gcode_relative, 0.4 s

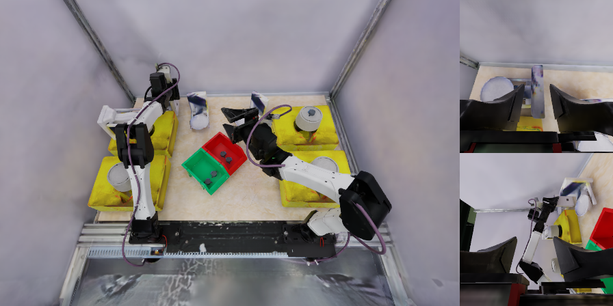R 353 6 295, 90 44 -4, -4 -2 -100, 81. L 668 302 130, 91 6 -41, 6 -100 -3, 55. Camera -111 -23 857, 49 3 -87, 0 -100 -3

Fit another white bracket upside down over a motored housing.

T1 G91 G1 X0.4 Y0.6 Z1.4 A0.0 B-0.4 C-0.2 S81.9
T2 G91 G1 X0.0 Y0.0 Z0.0 A0.0 B0.0 C0.0 S53.9
